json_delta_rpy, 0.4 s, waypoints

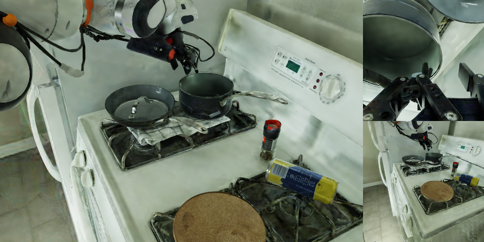R 775 326 157, 41 9 -91, -22 98 0, 46. Camera 216 -362 594, 51 63 -58, 78 -63 0

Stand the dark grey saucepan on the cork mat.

{"arm": {"position": {"x": 16.1, "y": 3.8, "z": -47.4}, "rotation": {"roll": 0.0, "pitch": 0.0, "yaw": -0.1}}}
